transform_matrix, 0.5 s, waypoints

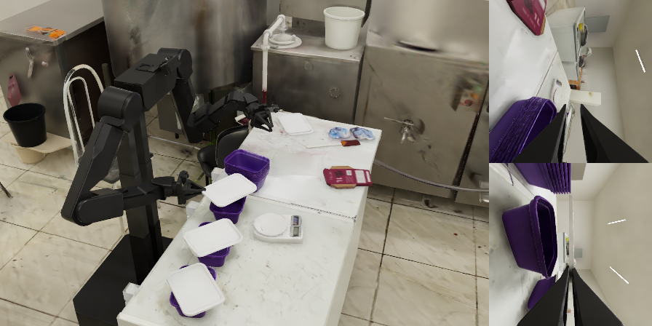R 272 -142 119, 96 27 0, 0 0 100, 4. L 409 227 215, 80 -55 -25, 20 -15 97, 21. Camera 934 -1451 1240, -29 77 -56, 93 36 0
right matrix: -0.274 0.000 0.962 0.272 0.962 -0.003 0.274 -0.142 0.003 1.000 0.001 0.119; gripper: 0.004
left matrix: 0.571 0.200 0.796 0.409 0.821 -0.148 -0.552 0.227 0.007 0.968 -0.249 0.215; gripper: 0.021

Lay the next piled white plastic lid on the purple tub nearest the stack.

right matrix: -0.285 0.005 0.958 0.269 0.958 -0.006 0.285 -0.143 0.007 1.000 -0.003 0.110; gripper: 0.000
left matrix: 0.571 0.200 0.796 0.409 0.821 -0.149 -0.552 0.227 0.008 0.968 -0.249 0.215; gripper: 0.022
